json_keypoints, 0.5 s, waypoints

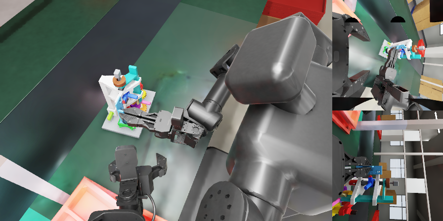R 425 31 193, 98 21 1, 21 -98 1, 6. L 297 137 191, 40 -58 -71, -82 -57 0, 108. Camera 101 321 886, 25 -46 -85, -88 -47 0
{"right": {"points": [307.3, 5.5, 192.3, 421.8, 43.6, 193.3, 427.3, 18.2, 193.6]}, "left": {"points": [248.3, 206.1, 276.0, 244.3, 100.4, 190.6, 349.1, 173.5, 190.7]}}

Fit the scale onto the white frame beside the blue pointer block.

{"right": {"points": [307.5, 5.2, 182.4, 422.7, 40.2, 183.2, 426.9, 20.7, 183.5]}, "left": {"points": [248.4, 206.2, 276.0, 244.4, 100.5, 190.7, 349.2, 173.6, 190.7]}}
